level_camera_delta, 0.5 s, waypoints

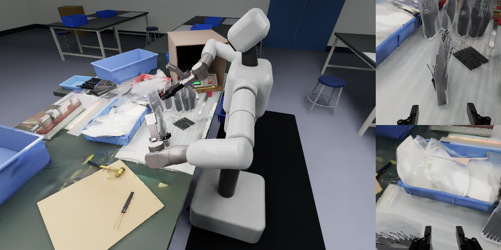R -139 574 1032, -82 57 -9, -8 5 100, 35. L -139 661 774, -7 41 91, 97 -19 16, 69. Camera 818, 0 61 80, 100 0 0

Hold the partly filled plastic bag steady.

done
